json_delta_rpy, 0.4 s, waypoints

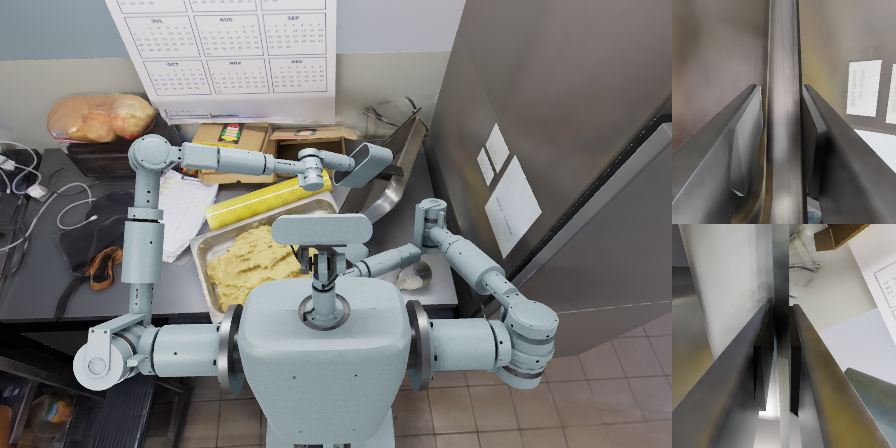R 433 -88 284, 90 -35 -26, 44 75 49, 8. L 525 -207 368, 25 -79 -55, 1 -57 82, 22. Camera -198 -9 1271, 52 -2 -85, -2 -100 1

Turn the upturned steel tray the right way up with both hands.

{"right": {"position": {"x": -12.1, "y": -6.4, "z": -3.0}, "rotation": {"roll": 11.5, "pitch": -1.7, "yaw": -3.6}, "grip": 0.00}, "left": {"position": {"x": -21.5, "y": -26.8, "z": -25.0}, "rotation": {"roll": 10.5, "pitch": -1.1, "yaw": -2.9}, "grip": 0.00}}
